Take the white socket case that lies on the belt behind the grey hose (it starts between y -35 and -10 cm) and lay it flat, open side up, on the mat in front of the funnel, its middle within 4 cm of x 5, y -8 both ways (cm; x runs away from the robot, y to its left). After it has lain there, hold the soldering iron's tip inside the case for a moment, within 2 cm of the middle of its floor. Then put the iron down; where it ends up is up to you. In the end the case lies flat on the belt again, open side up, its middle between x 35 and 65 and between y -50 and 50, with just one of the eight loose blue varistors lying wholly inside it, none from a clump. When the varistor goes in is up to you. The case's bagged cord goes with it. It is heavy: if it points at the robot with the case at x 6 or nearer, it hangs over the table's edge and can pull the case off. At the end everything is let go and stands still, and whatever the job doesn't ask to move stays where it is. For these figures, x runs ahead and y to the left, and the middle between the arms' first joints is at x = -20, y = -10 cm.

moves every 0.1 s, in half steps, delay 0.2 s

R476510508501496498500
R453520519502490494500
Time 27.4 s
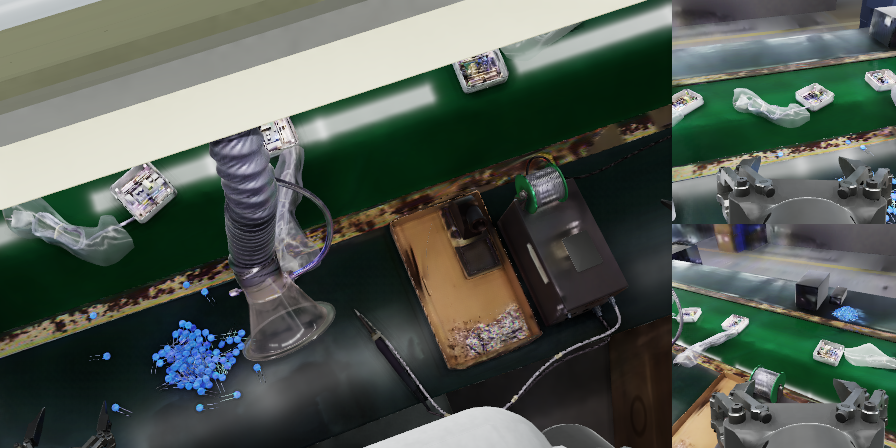C573 R618744338439558555569504572090e637718212 L400780266492559580600501509089e450737131

R417530529502482490490e517466523
R398536535502478488490e524456534 Le479476488
R384550532498474487485 L506508500497508501500e459462483
R380552537498474487491 L515518499495516502500
R376548542500474487487 L520526499492522504488
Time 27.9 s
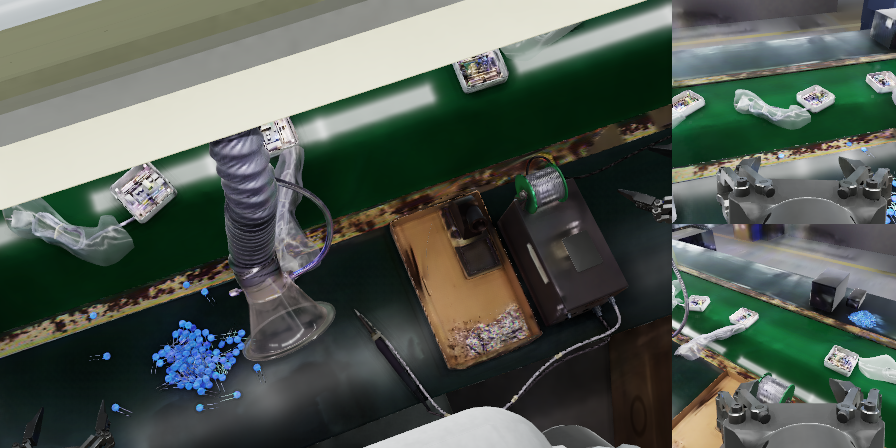C573 R599752346437562548559497581079e640714219 L401780267493559580600502507089e446735130

R374544541502474488491 L524532498492526505488
R375544539502472488487 L528536500491532507483e413452498
R375544539503472486491 L530538500489534507489e404450505
R377546540501474485488 L530540498487534506485
R373546539501472485491 L530540500487534506489
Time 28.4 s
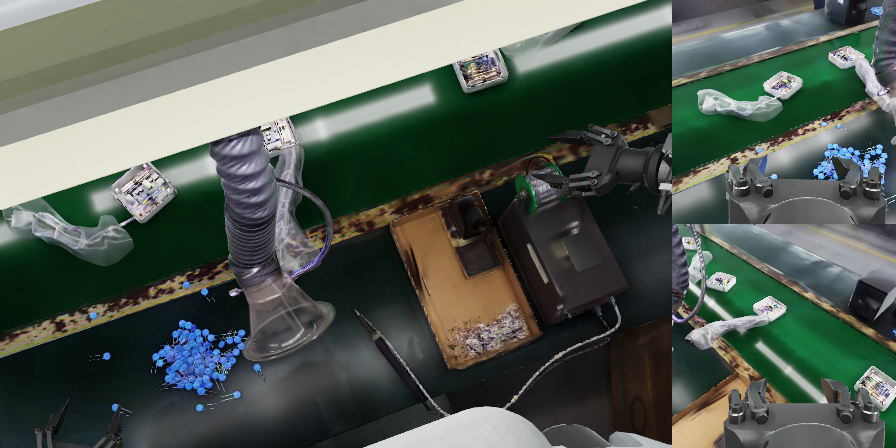C573 R567765357436569534538489592058e642705245 L408788267512566574597507478069e428726130

R377546540501472485487 L530540500489534507484
R380548541501474485491 L529538502491534507489
R381552540502474484488 L530538500489534507485
R383556536500472483492 L529536502489536507490e414470549
R381556535500472483487 L529536502489536507485e415468556
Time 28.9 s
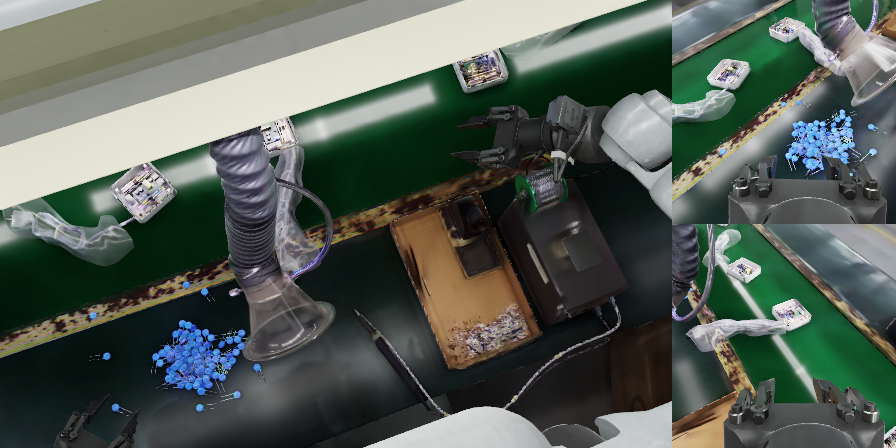C573 R540775367438574524519484597043e635691275 L416797267528573562586510450050e409720138

R381556540502474484491 L530536500489534507489
R381560535502470482484 L529534502489534507484
R381562535503466480488 L529534502489536507489
R381568529501472485492 L539542504491534507491
R382574527502480490500 L552550504489534507500
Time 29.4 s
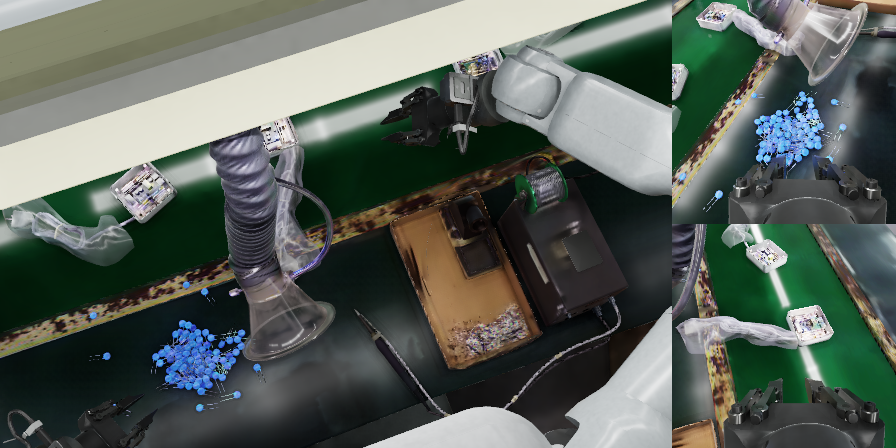C573 R512788377445583511492482598022e610683306 L424806267540581543565508424027e391714153

R389586517502484490500 L559554502490532505500
R430556506500490494500 L535536504494520504500
R431558502499490496500 L546536508492520504500
R427570514500488494500 L552544508492526505500
R409584503501484492500 L567542516493528502500
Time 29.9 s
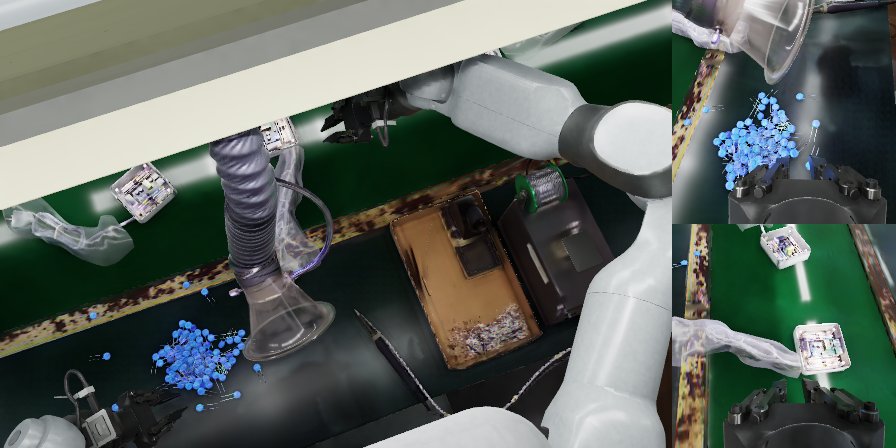C573 R489806383450586505478482596020e580691322 L437818268544587523540504409024e382721172

R421574501501486492500 L547538511494522504500
R434564501500488494500 L541532511495518502500
R450546503501490496500 L530524505496514501500
R461536501501494496500 L522518504498510499500
R478518501 L510510502
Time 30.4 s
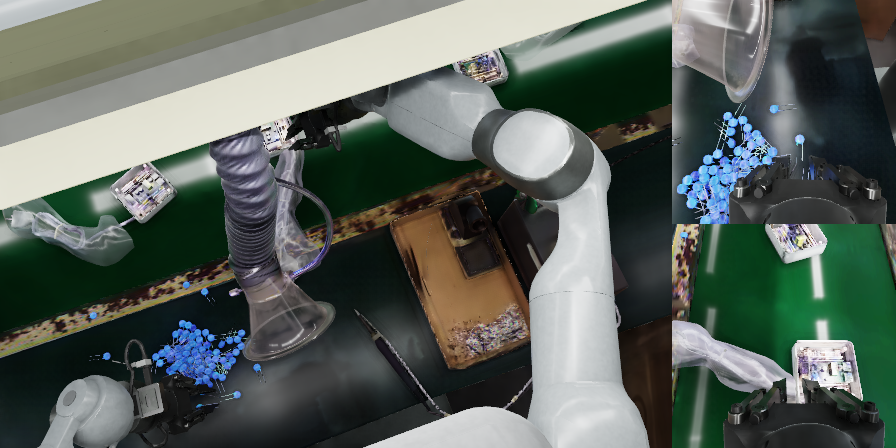C573 R474820384454589501467482593020e562700325 L447826270544589511524501403024e387737180

R490506498 L504504499
hold
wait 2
R499504502
R495508502
R492510499
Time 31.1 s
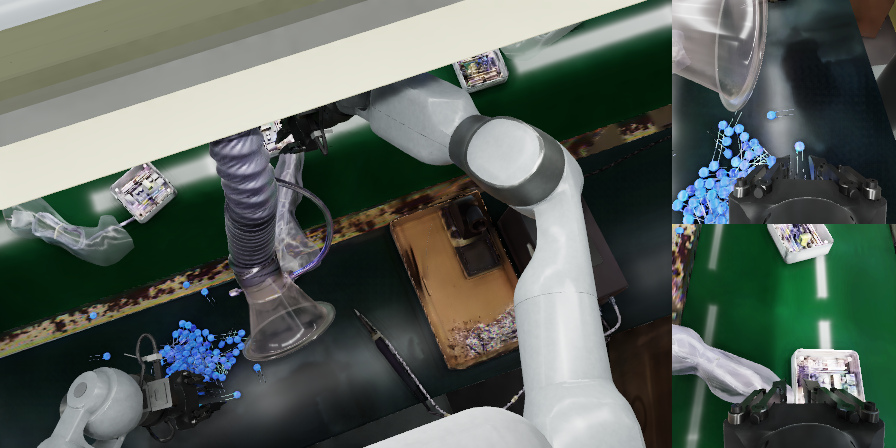C573 R471823384455589501466482593020e556704325 L448827270544589510522500402024e388740182

R492508497
R492508497 L503502499
R492508499 L506502500
R490508498 L508504501
R492506499 L508502503
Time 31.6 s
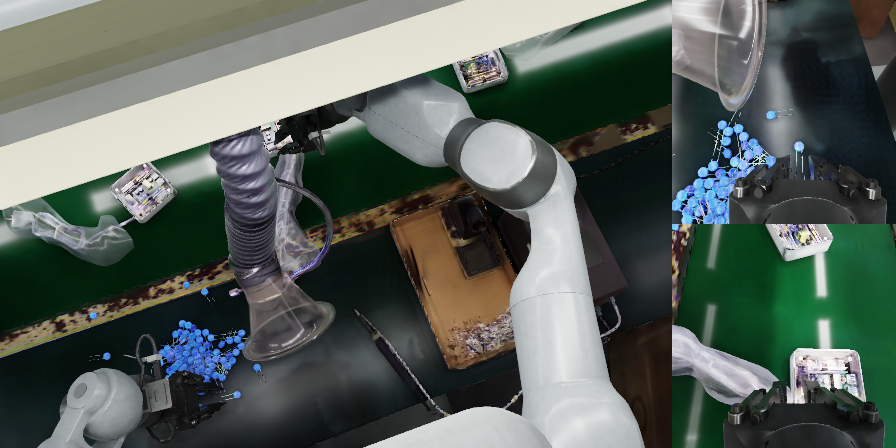C573 R470824384455589501466482593020e554706325 L449827270545589510522500402024e388740182

R492508499 L505502504
R492508499 L505502504
R491510497 L507502505
R492506497 L505502504
R492508497 L505504504
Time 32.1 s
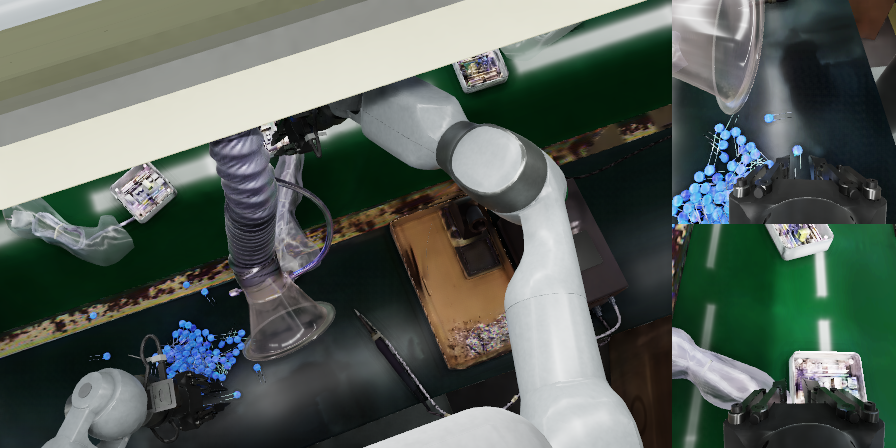C573 R469826384455589501466482592020e552708324 L450828270545589510522500402024e388741182

R492508499 L505508504
R492508497 L505508504
R492508497 L505508504
R492510497 L505508504
R494510498 L505508504
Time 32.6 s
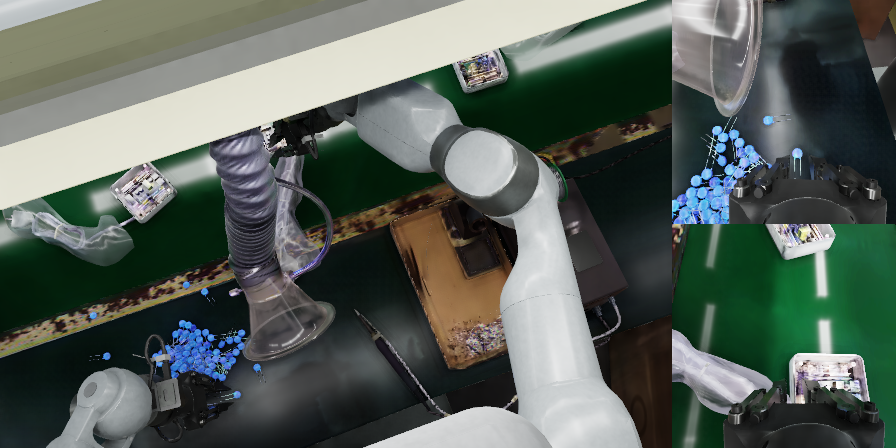C573 R467828384455589501466482592020e550710324 L451830270545589510522500402024e389742183

R492510497e496520494 L505508504
R492510499 L505508504
R492508497 L505506504
R494508498 L502506505
R494508500 L501506504
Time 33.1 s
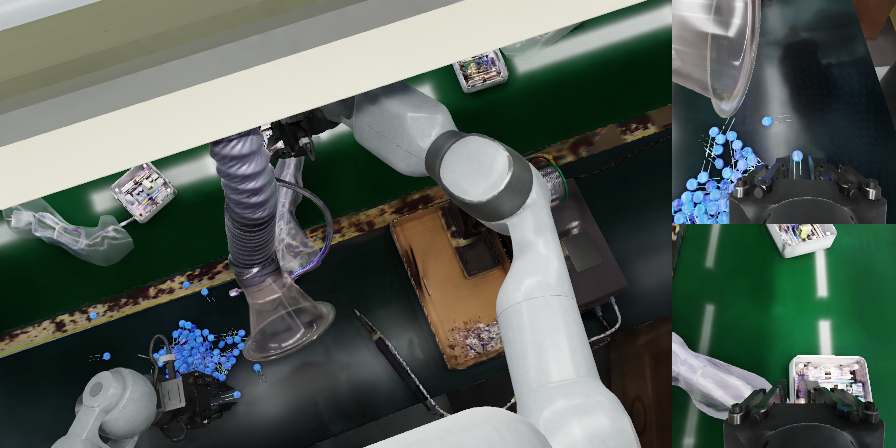C573 R466831384455589501466482592020e549713323 L453832270545589510522500402024e390743183

R494506498 L499506504
R497504497 L501506503
L501506503e510512497
L501506503
L502504501
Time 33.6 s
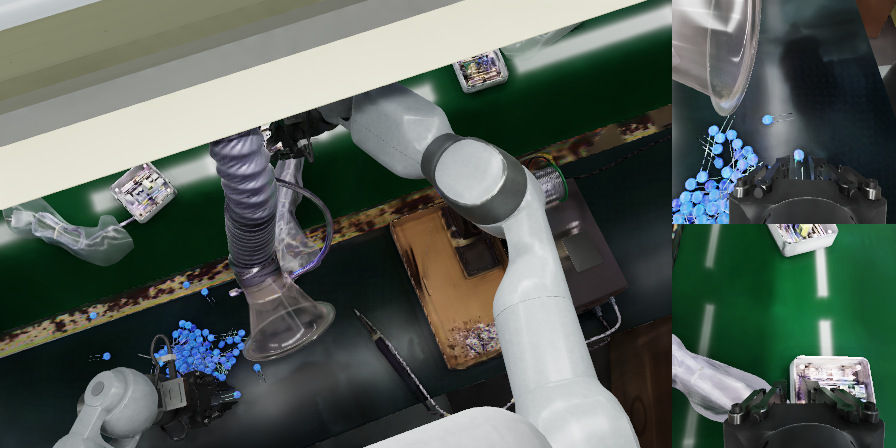C573 R466832384455589501466482592020e548714322 L453833271545589510521500402024e391744183

L499504502
L501506503
L501506503
L500500500
L500500500
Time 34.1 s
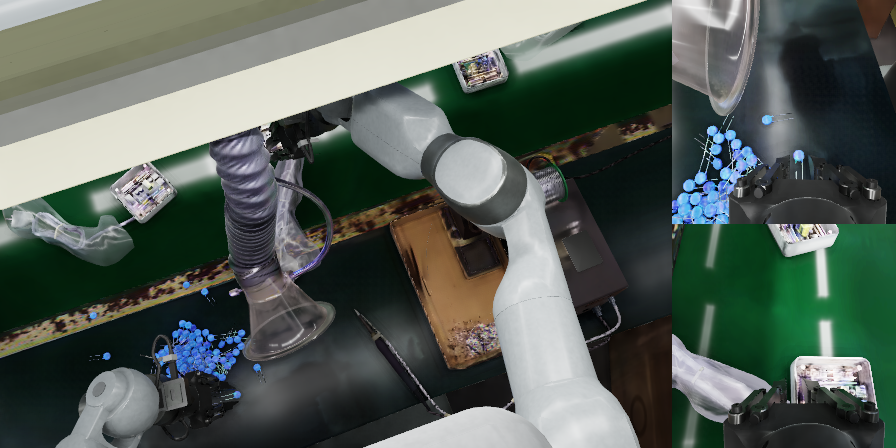C573 R466832384455589501466483592020e548714322 L453834271545589510522500402023e392745183

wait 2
R500500500500500500481 L500502500500500500490
R498498499500500500481 L502502501499500502490
R498498499500500500490 L502502501499500502487
L503502499500500500492
hold
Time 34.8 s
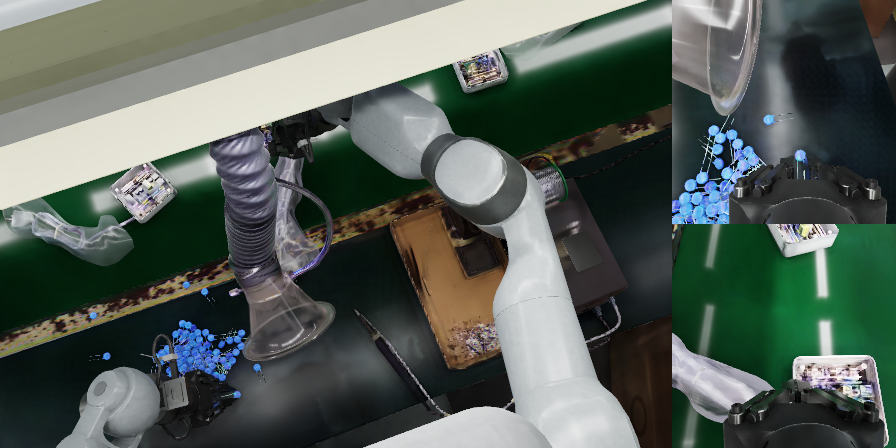C573 R466832384455589501466482592003e548714322 L453834271544589510522500402011e392746183

hold
hold
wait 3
R513476505 L487476495
R529452508 L474450490
R559426513502506501499 L472442494498492499500
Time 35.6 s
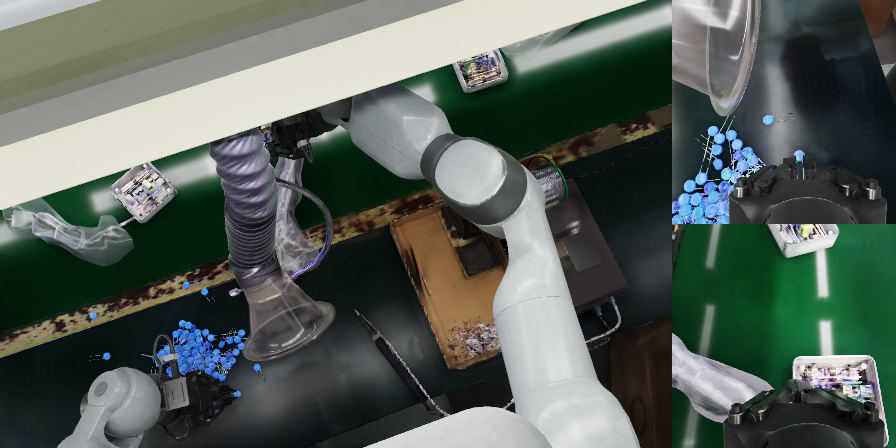C573 R466829384455589500466483592003e554710323 L451832270545589510522499402010e391743182

R579416516502510501499 L485448494498484495500
R594408515504512501499 L496466494496474492500
R599408515506514502499 L498478499495464492500
R599408498508512503499 L505482498493462489500
R596408488508512501499 L505482498495462490500
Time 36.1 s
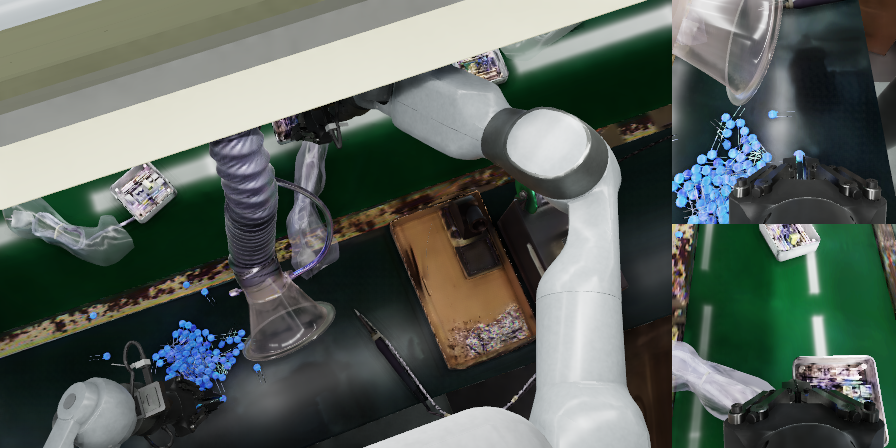C573 R482811385455589505473481594003e572696323 L449823268547587515540494409010e389738176

R586406470506512502499 L505484498495462492500e527506455
R576404462508510503499e622456445 L510484497493464489500e534512455
R567406446506508502499e617466436 L511484500493462489500
R558406436503506503499 L506486500495460490500
R550412422501504504499 L509486499495462490500
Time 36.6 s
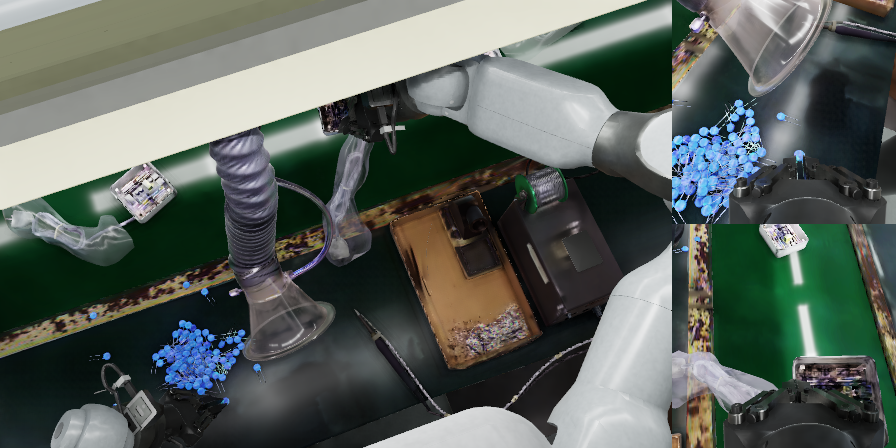C573 R503789376456589514482476595003e600683313 L450820267548584526568483429010e393736166

R546420415 L504490495493464491500e447426504
R543434405496502501499 L503494491492466493500
R539438399491502501499 L512496491493464489500
R536446396487500500499 L510494495493464489500e512490474
R535454392485500499499 L508494496493462489500e516494474
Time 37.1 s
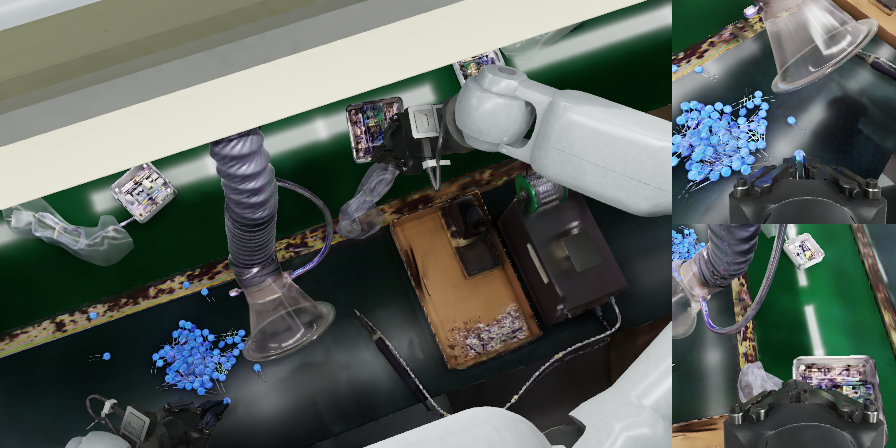C573 R514772353456589511484480597003e621679297 L452818267544581538587472458010e392729161

R534466391481502499499 L508496496493464491500
R532472388477502500499 L510498495493464489500
R529482385473504499499e532514452 L509494499495466490500e525502473
R526488384472504496499e522476457 L507496498495468492500e511494483
R515502384469510497499 L507496498496476494500
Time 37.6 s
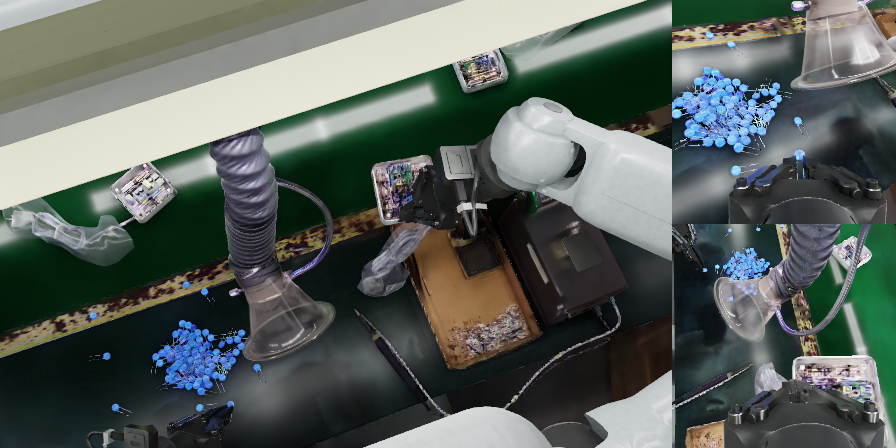C573 R523764320459591491485503599003e631678283 L453818266536580547592461495010e399730152

R506512391470516495499 L510496497498480493500
R493532404470524495499e480420497 L504494501499484496500e491488501
R480544414472530496499 L504496501499490497500e471478515
R469562423474534497499 L504498501
R455572420474534501499e473502544 L503496503
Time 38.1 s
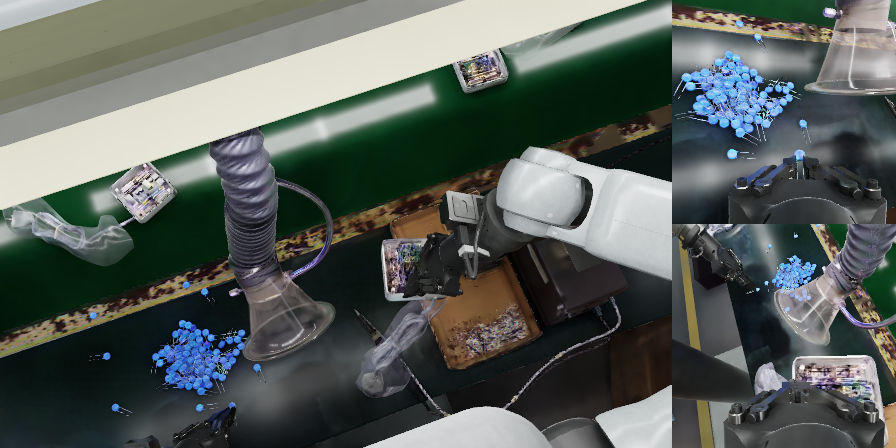C573 R520771296456587477507529595003e629668283 L454818265532580550590458509010e398728151

R448584421478532503499e455496564 L501496504e466476524
R452594423481528499499 L501496504e456470533
R451600425485522499499
R448602426490516498499
R447604429498508495499 Le470476525
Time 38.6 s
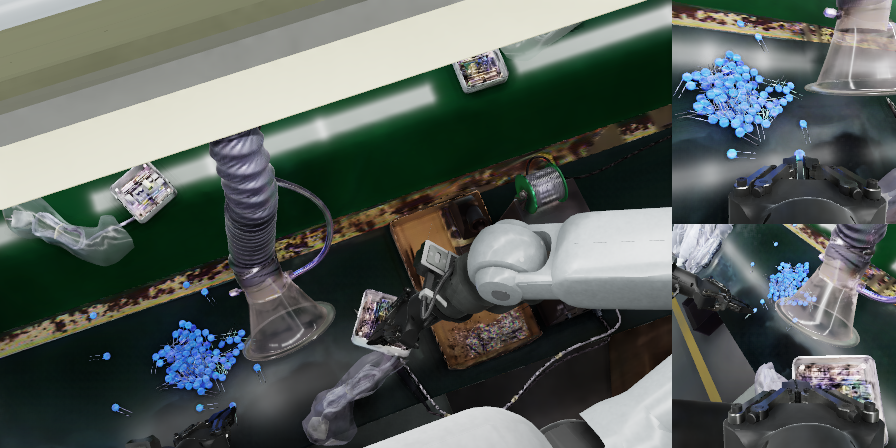C573 R504791283446582481531541586003e615673299 L454818265533580550590458509010e393724155

R444606433503502492499 Le463470531
R440598444515492488499
R437590458526484486499
R440568467529478489499
R448556474529476489499 Le477480521
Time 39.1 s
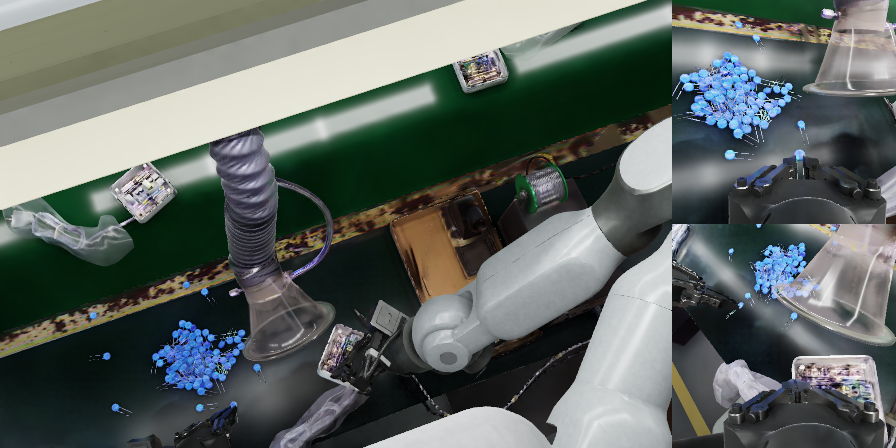C573 R490814275453588494533524591003e585687320 L454818265533580550590458509010e390722158

R456544486526480493499 Le477480521
R458536491521482495499e411548506
R467536497517486495499
R468536499511490498499
R475536497507494498499
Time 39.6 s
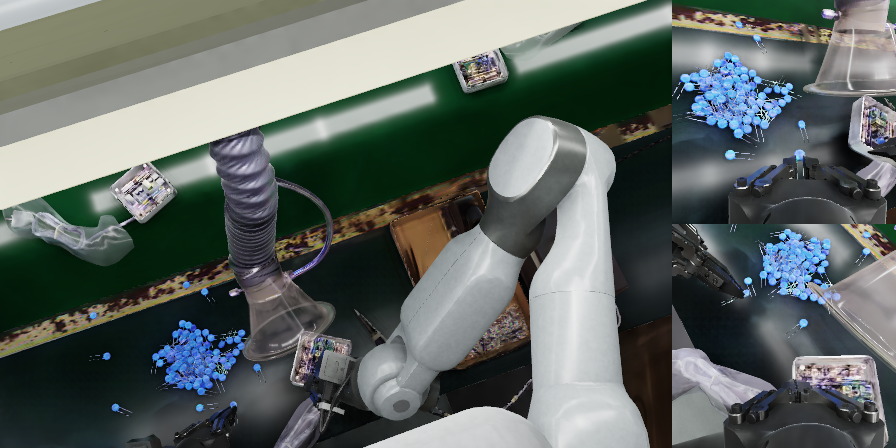C573 R482823274458591506521504598003e561698325 L454818265532580550590458509010e387720160

R483534500 Le486488514
R490522498e497528497 Le487488512
R496508501e507518498
hold
hold
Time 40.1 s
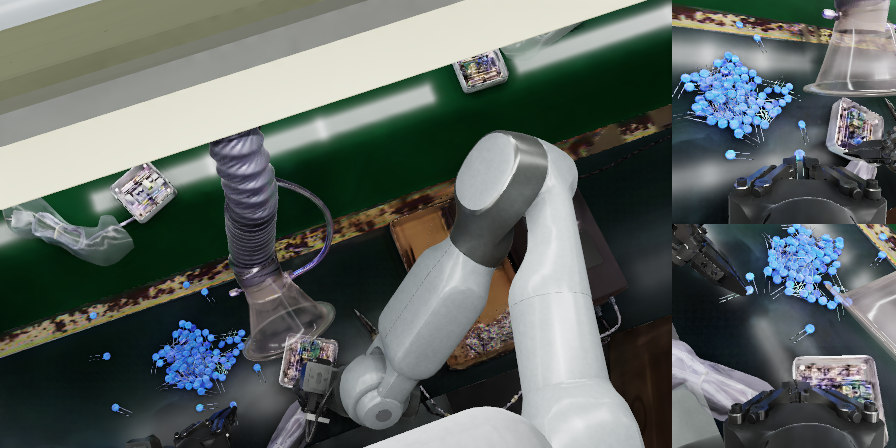C573 R478829274459591507518501598003e554704325 L454818265532580550590458509010e386719161

hold
R499502502502500501514
R499502502502500501514
R500502500500500500511
hold
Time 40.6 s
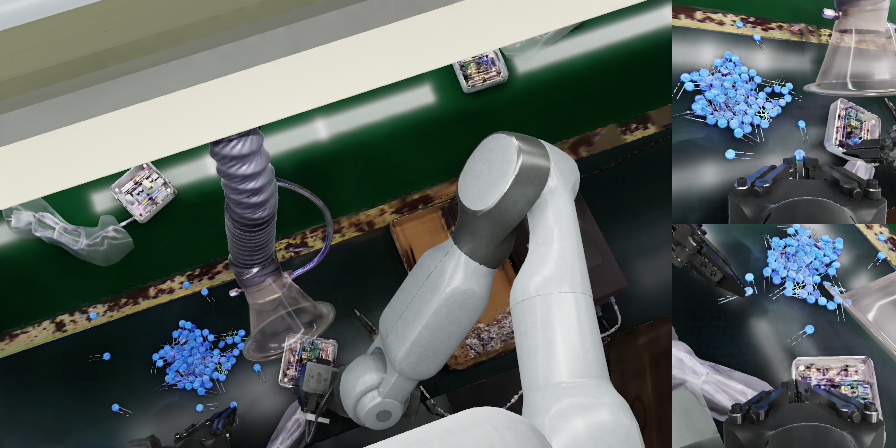C573 R478829274459591508518500598014e555705325 L454818265532580550590458509010e386719161

hold
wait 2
R506474500496500499500
R511448500492500497500
R524432509491508497500
R539434514491516497500
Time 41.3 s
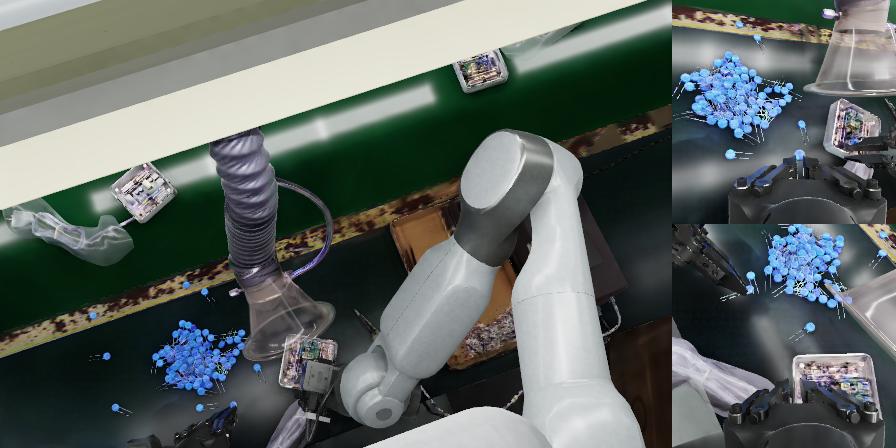C573 R480824274461592504519504598015e560701325 L454818265532580550590458509010e386719161

R557460519489532494511
R567486520489544490511
R576500519491548488515 L517504513e509528503
R580502514493548489509e576524483 L533506525e523558506
R583504511497548490513e573528480 L556508544
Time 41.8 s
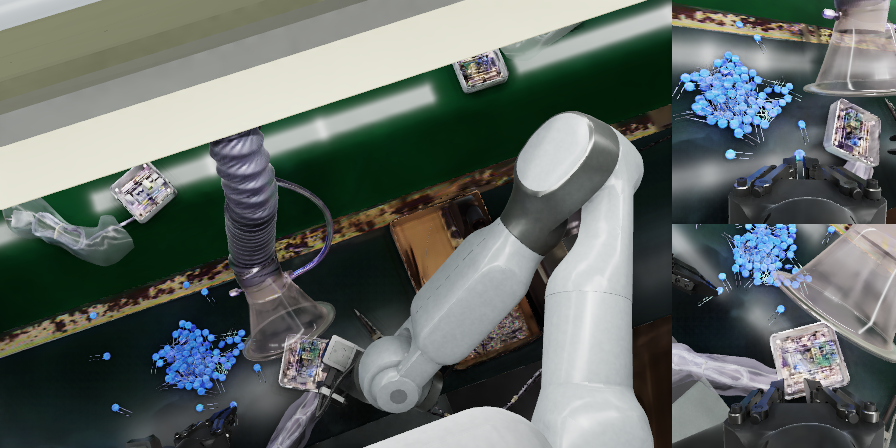C573 R494818278469595507547508588028e573696324 L455818266532580550590458509010e388723162

R583504511499548491509 L565514554
R576504507503544492512 L571512556
R570506506507540494508 L565514554e537582550
R561510501507526498507 L557512547e520558556
R557514502508514501500 L548512539
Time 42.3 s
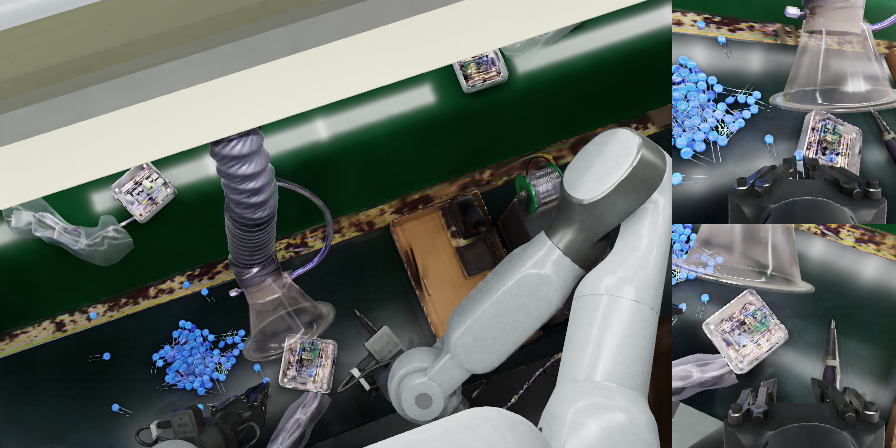C573 R513819283481596521579503562045e586701320 L471821278532580550590458509010e398743167

R553518500506506500500 L537510526
R546518498506502500500 L527508520e500518536
R526510499 L511506510e488502527
R515506493e515506493 L503504503
R503500497e510504495 L499504497
